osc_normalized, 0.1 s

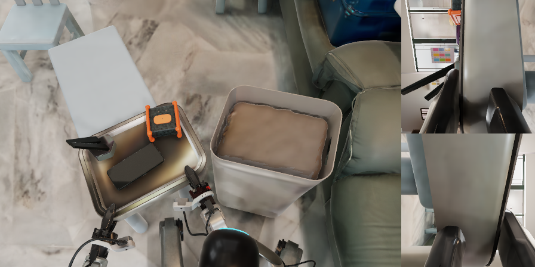R 349 154 506, 77 64 3, -3 -1 100, 20. L 195 340 509, 100 -5 3, 3 3 -100, 14. Camera 2 7 1408, 47 13 -88, 18 -98 -5

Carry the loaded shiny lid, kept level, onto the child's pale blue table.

[0.002, -0.001, -0.018, -0.006, 0.009, 0.002, 1.00, 0.000, 0.001, -0.015, -0.010, 0.005, -0.007, 1.00]
